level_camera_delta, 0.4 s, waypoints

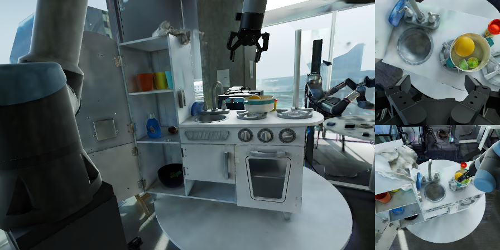R 224 -46 747, -13 95 30, 99 14 -1, 85. Camera 646, -2 24 97, 100 10 0

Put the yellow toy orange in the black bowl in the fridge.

R586588547520453487500
